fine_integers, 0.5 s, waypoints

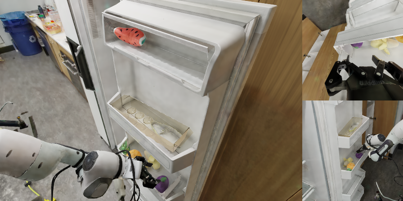R 685 -114 123, 64 -25 -73, 30 95 -7, 86. Camera 438 -421 915, 47 60 -65, 77 -64 -3
68466,-11381,12303,3290,23779,-2249,8597

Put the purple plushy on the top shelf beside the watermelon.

70154,-10411,9010,2197,24612,-3823,8580
